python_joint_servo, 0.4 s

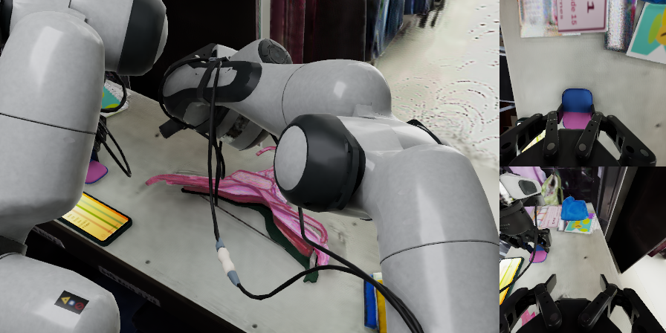R joints 27 64 24 -67 19 162 -57, 650 388 92, 22 66 -71, 95 -32 -1, 90. L joints 3 41 29 -108 -31 140 -25, 536 558 10, 0 0 -100, 97 -26 0, 56. Camera -291 -157 898, 70 29 -65, 38 -92 0
right.servo_j([0.470, 1.116, 0.417, -1.163, 0.340, 2.835, -1.002])
right.gripper.move(0.090)
left.servo_j([0.045, 0.712, 0.513, -1.893, -0.540, 2.449, -0.432])
left.gripper.move(0.056)

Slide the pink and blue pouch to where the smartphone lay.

left.servo_j([0.082, 0.730, 0.522, -1.821, -0.523, 2.396, -0.425])
left.gripper.move(0.016)
